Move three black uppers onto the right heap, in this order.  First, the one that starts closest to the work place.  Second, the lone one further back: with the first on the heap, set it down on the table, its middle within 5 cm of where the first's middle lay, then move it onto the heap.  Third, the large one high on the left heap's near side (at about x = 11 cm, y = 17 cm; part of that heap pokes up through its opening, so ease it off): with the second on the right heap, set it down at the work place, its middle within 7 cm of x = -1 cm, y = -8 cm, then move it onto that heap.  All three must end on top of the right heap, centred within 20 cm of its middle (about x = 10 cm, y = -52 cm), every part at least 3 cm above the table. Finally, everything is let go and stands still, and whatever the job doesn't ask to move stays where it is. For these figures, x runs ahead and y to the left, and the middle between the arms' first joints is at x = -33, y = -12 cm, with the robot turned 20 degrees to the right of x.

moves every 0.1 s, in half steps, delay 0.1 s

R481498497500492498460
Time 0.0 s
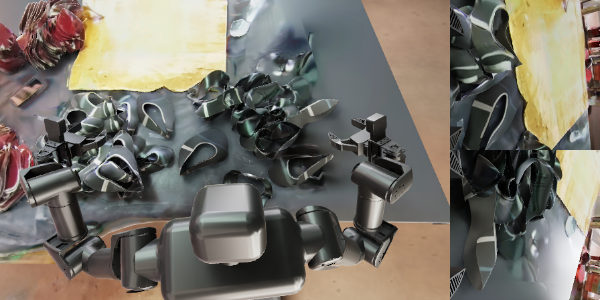C570 R598725354460558572587497550094e609737253 L380726355522558578596501472095e386729244

R464496494499484496460
R424496487499468492460
R397494482498456490464
R378498478498448488479
R374500478498446488488
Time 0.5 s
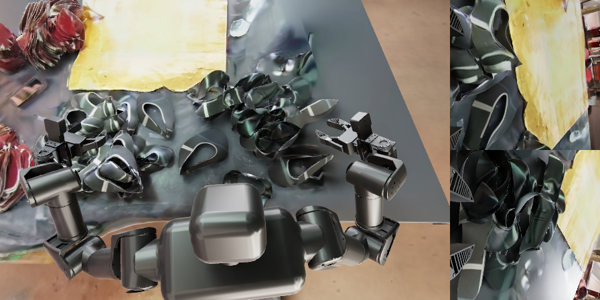C570 R581725351447561559571494570046e611735255 L380726355522558578596501472095e386729244

R370506479496446489500
R370508479496448487500e531460555
R372516479496450487500e526454566
R374520480496450487500
R374526480494452487500
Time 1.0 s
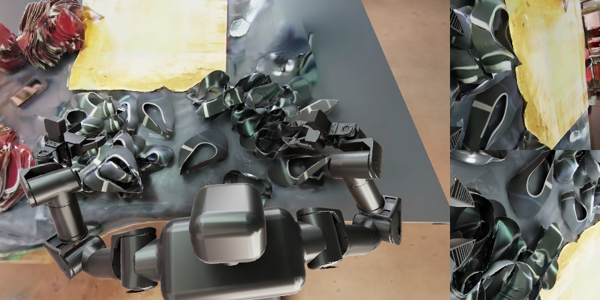C570 R548727346433569528532492594038e616727269 L380726355522558578596501472095e386729244

R377530482491454485500
R377536482491456485500
R379538484491456485500
R379544484491458485500
R381548485491460485500
